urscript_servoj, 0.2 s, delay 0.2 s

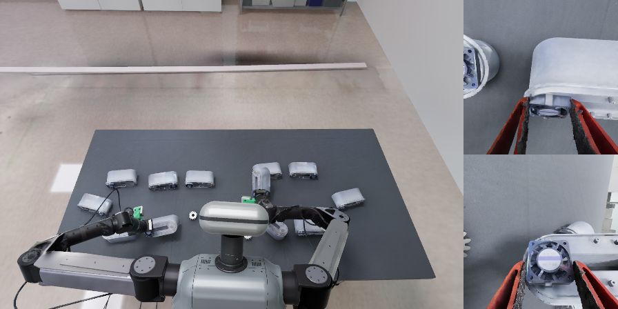R joints 11 145 -51 -77 -85 -1, 456 -118 101, 70 17 -70, 70 5 71, 38. L joints -13 90 -36 34 60 -76, 252 385 103, 24 -12 -96, 22 -96 17, 38. Camera -129 7 1303, 57 1 -82, 5 -100 2
servoj([0.1999, 2.5291, -0.8972, -1.3404, -1.4769, -0.0108]) # right
rq_move(157) # right
servoj([-0.2303, 1.5751, -0.6334, 0.5990, 1.0444, -1.3235]) # left
rq_move(157) # left

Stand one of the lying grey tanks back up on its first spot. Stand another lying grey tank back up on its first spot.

servoj([0.1595, 2.4915, -0.8552, -1.4378, -1.5012, 0.2966]) # right
rq_move(255) # right
servoj([-0.3270, 1.6463, -0.7416, 0.3448, 1.1334, -1.2382]) # left
rq_move(255) # left
